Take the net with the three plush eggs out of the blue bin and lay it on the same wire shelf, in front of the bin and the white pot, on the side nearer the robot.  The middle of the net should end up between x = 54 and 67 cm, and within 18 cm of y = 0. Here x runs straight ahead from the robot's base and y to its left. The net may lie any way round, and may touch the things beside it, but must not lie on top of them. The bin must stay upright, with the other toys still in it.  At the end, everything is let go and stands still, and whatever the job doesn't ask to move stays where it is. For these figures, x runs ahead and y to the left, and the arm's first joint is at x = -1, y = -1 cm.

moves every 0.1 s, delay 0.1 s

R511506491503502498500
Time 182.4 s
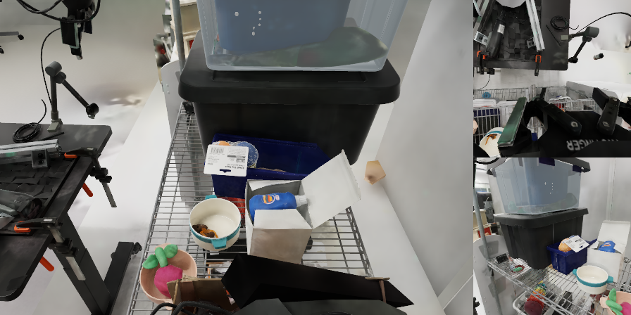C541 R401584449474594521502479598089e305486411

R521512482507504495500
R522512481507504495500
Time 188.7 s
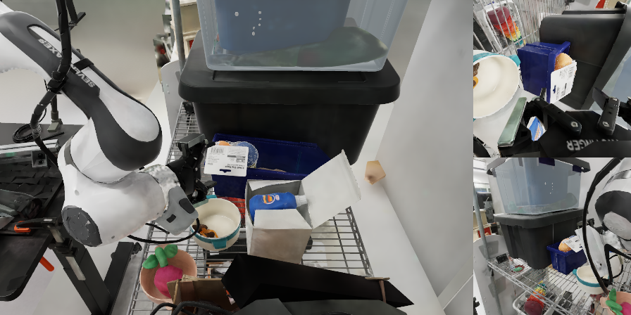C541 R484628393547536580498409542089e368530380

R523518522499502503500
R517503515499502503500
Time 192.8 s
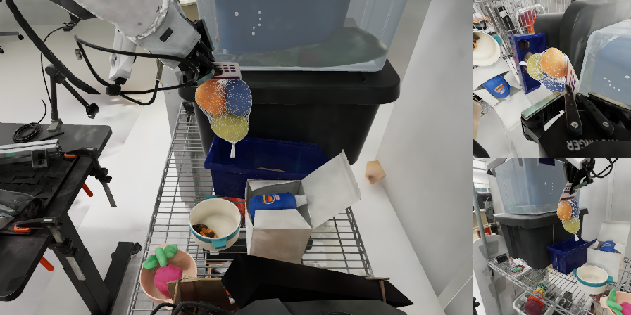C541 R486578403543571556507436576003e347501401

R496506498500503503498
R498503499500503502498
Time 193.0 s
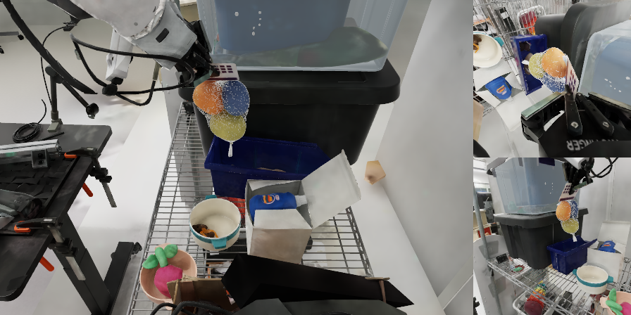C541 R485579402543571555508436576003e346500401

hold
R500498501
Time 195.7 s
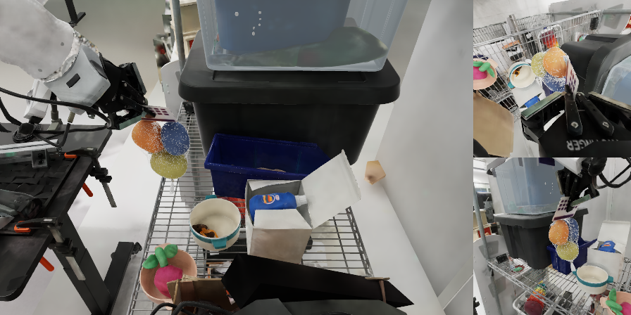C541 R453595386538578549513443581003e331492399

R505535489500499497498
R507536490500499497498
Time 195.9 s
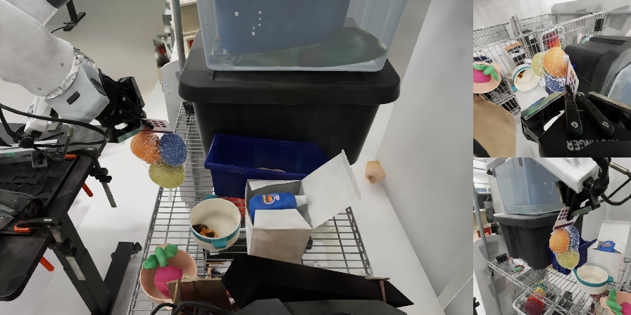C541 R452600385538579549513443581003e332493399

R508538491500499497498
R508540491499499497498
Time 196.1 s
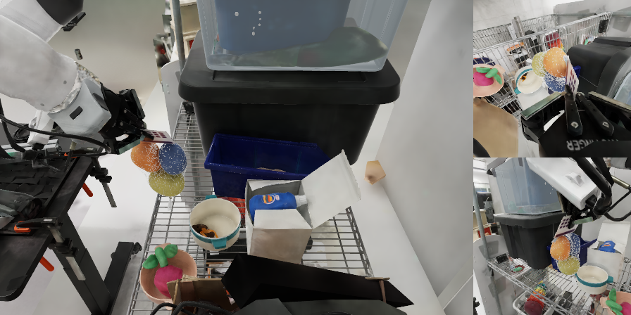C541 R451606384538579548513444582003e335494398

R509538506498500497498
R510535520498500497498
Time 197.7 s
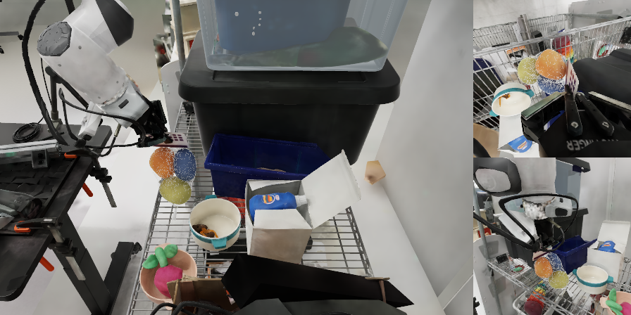C541 R453633416537588531511463592003e347500410

R510543516492502501498
R512541514492502501498
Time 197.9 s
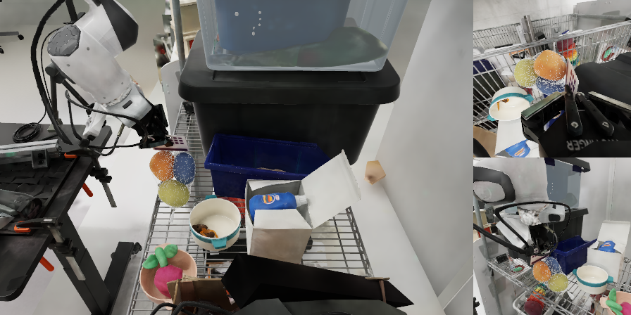C541 R452637418536589528511466594003e349502412

R513532510495503501498
R514528507496503500498
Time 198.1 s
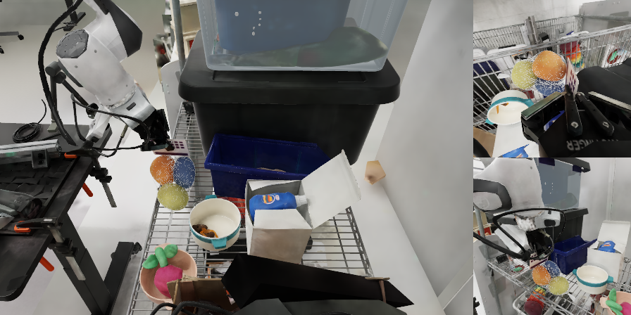C541 R452642420535591524511471595003e352504414

R514525504497502500498
R513524503497502500498
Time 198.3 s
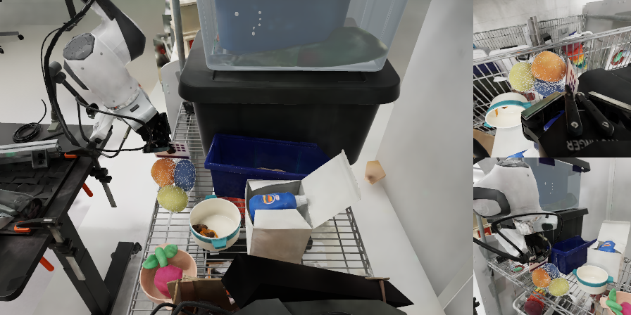C541 R453645422535591521512473596003e354506415

R512523503497502500498
R511521504
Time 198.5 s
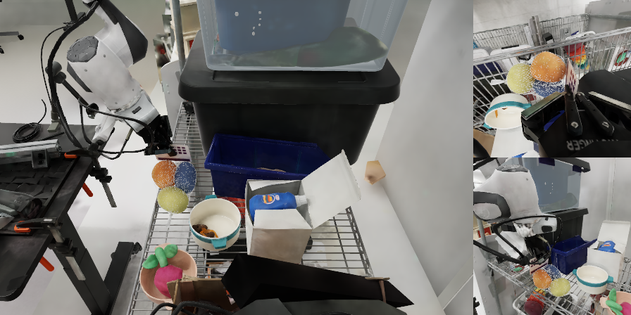C541 R453648422535592519512475596003e356507416

R510520505498502500498
R510518504
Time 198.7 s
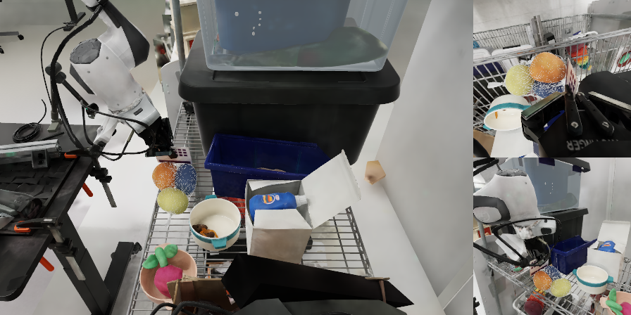C541 R453650422535592518512477597003e357509417

R510518504499502500498
R510518504499502500498
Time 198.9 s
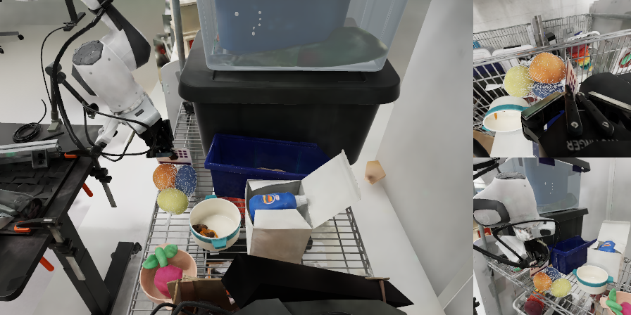C541 R453651422535592516512478597003e358510418

R510515503
R509512503
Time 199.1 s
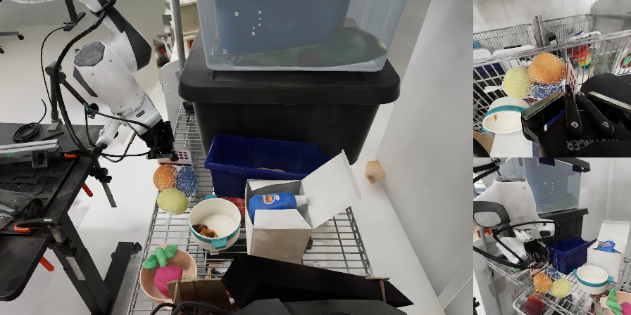C541 R453653422535593515512479597003e359511418

R509510503
R509508502
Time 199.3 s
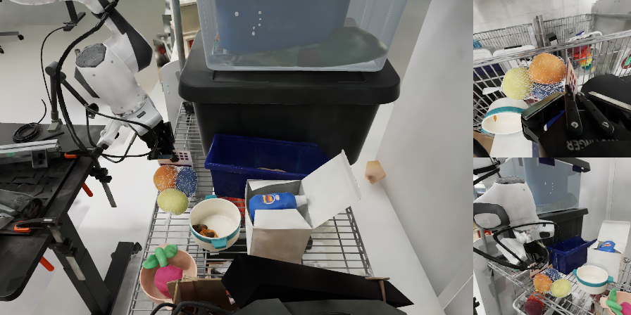C541 R453653423535593515512480597003e359511419

R509508502
R508508502
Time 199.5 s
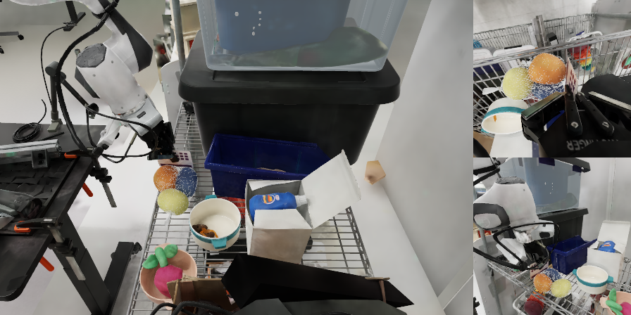C541 R454654423535593515513480597003e360512419

R507507502
R505506501
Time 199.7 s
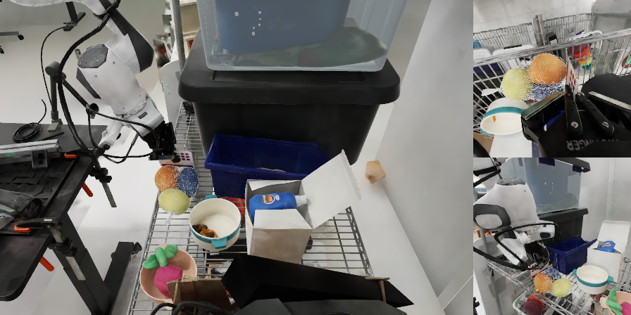C541 R455654423535593515513479597003e360512419

R503503501
hold
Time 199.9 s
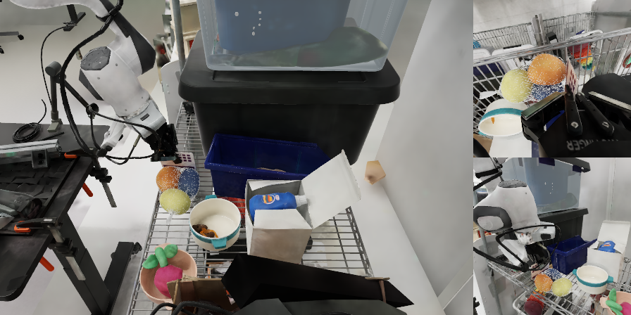C541 R455656423535593515514479597003e361513419

hold
R499498500
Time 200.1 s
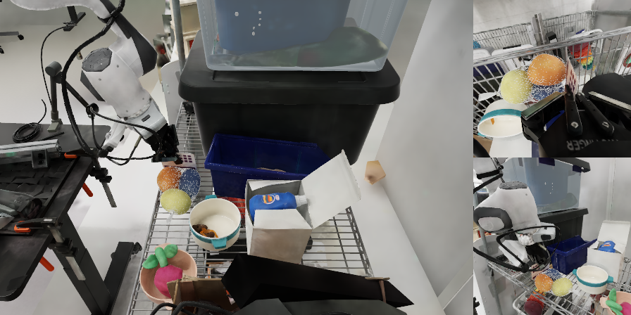C541 R456656423535592515514479597003e362514419

R499498500
R499498500
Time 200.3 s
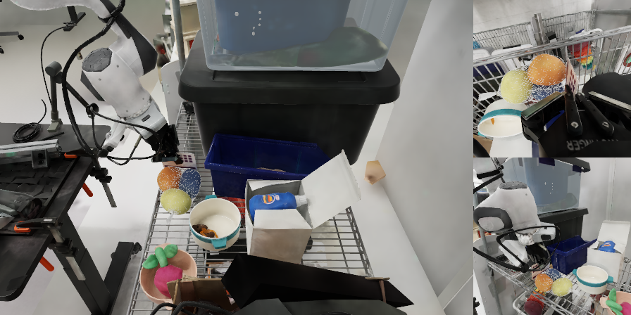C541 R456656423535592515515479597003e362514419

R499498499
R499498499
R499498499
R499498499
R499498499
R499498500
R498498500
R498498500
R498499500
R498500500
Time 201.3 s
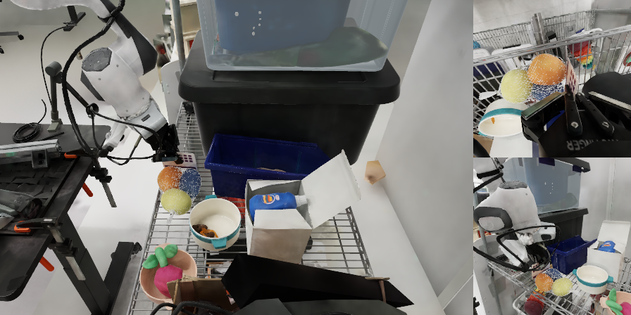C541 R456656423536592515514479597003e362514419

R497500501
R497500501
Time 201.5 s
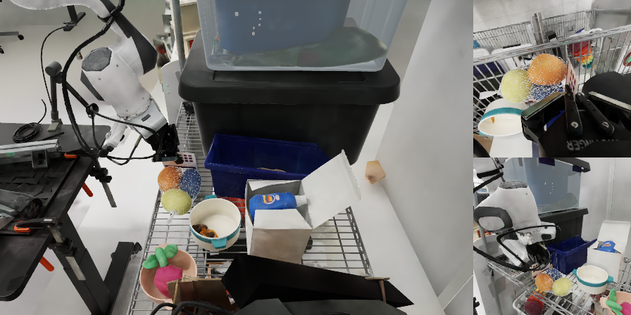C541 R456655423536592515514479597003e362514419

R497500501500499501524
R498500500500499501524
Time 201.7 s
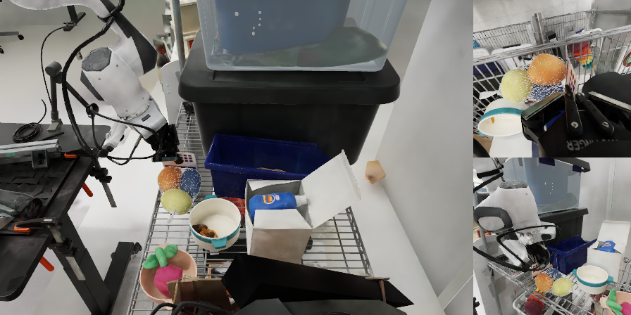C541 R456655423535592515514479597004e362514419

R498500500500499501521
R499500500500499501512
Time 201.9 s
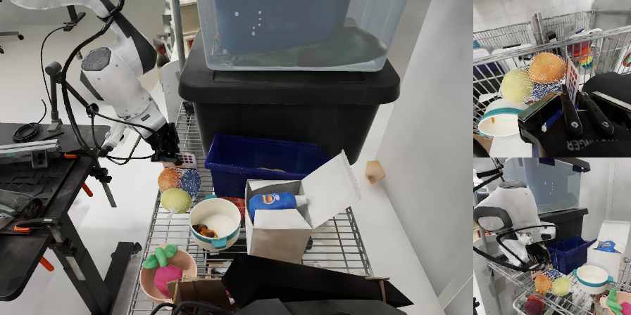C541 R456655423535592515514479597019e362514419

R499501501
hold
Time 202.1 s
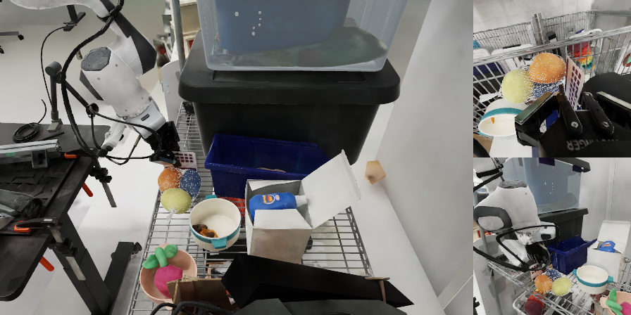C541 R456655423535592515514479597027e361513419

hold
hold
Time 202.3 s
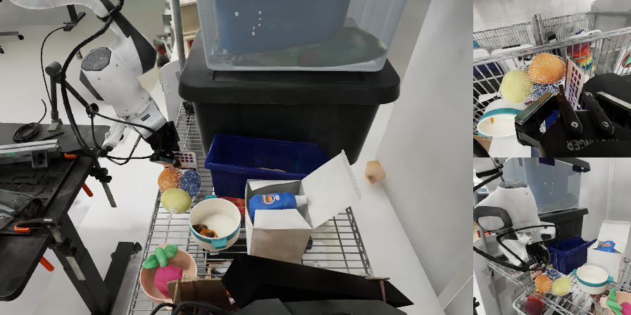C541 R456655423535592516513479597027e361513419

hold
hold
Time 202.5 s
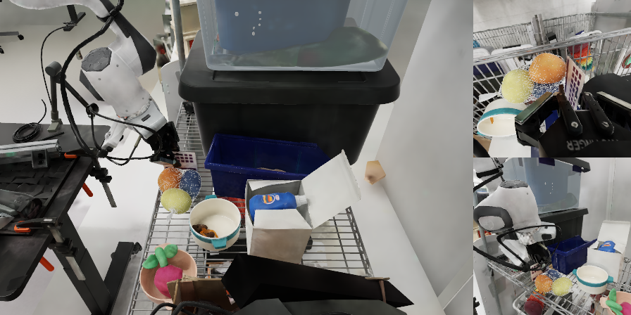C541 R456655423535593516512479597027e361513419

hold
hold
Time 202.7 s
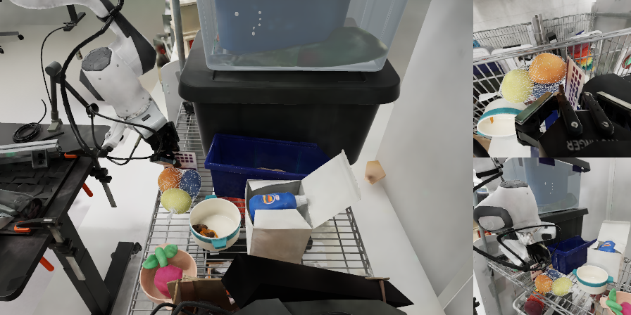C541 R456655423534593515512479597027e361513419

R492479496500501500519
R484459492500501500519
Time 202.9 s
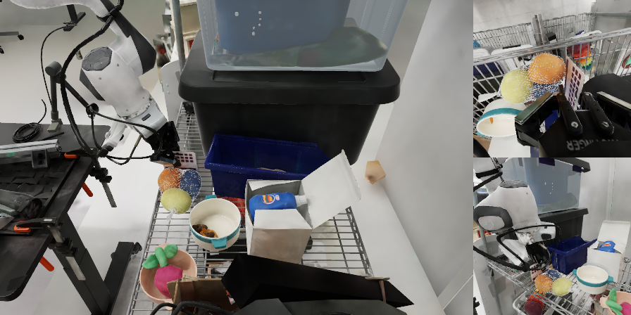C541 R456655423534593515513479597028e361513419

R477439490500501500516
R471426491501501499507
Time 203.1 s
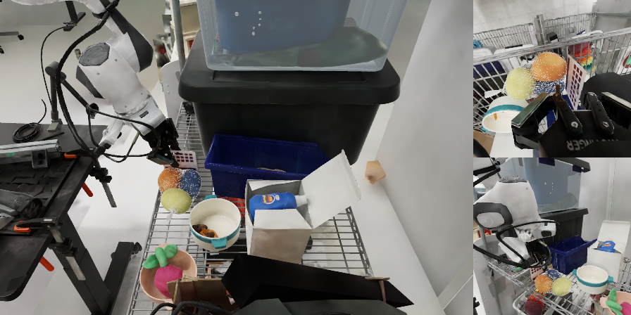C541 R455651421534593514513480597043e358510420

R474442496
R479464500
